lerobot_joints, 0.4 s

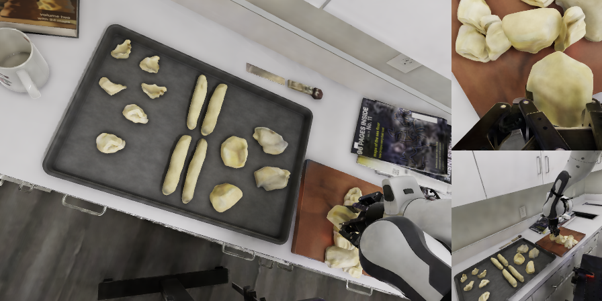R joints -42 13 4 -139 -5 156 -82, 403 -313 106, 4 -6 -100, -73 68 -7, 44. Camera 449 200 724, 19 -32 -93, -7 -95 32
{"j1.pos": -42.1, "j2.pos": 13.2, "j3.pos": 4.1, "j4.pos": -138.8, "j5.pos": -5.1, "j6.pos": 155.7, "j7.pos": -81.8, "grip.pos": 50}

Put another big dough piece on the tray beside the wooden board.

{"j1.pos": -38.8, "j2.pos": 9.2, "j3.pos": 6.7, "j4.pos": -144.6, "j5.pos": -6.3, "j6.pos": 156.4, "j7.pos": -82.1, "grip.pos": 4}
